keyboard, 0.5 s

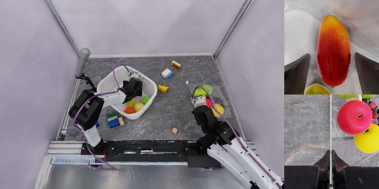R 311 731 281, 14 64 76, 92 -37 15, 2. L -86 814 498, 3 67 75, 100 4 -7, 74. Camera 853, -3 87 50, 100 3 0

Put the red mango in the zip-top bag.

R> x2 L> f1 s1 x1
